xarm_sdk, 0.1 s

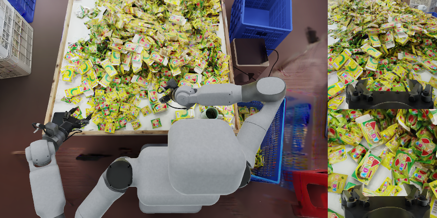R 448 38 103, 36 30 -88, 65 -76 0, 83. L 303 454 259, 77 -29 -57, -36 -93 -1, 81. Camera 5 52 1214, 30 0 -95, -1 -100 0
right.set_servo_cartesian([447.6, 38.1, 103.5, 179.8, -27.8, 40.7])
right.set_gripper_position(806)
left.set_servo_cartesian([302.9, 453.7, 258.8, -178.6, -55.1, -22.5])
left.set_gripper_position(789)

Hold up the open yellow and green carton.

right.set_servo_cartesian([449.2, 45.2, 100.7, 179.7, -27.8, 38.3])
right.set_gripper_position(668)
left.set_servo_cartesian([311.2, 440.4, 250.8, -178.1, -54.6, -23.9])
left.set_gripper_position(612)
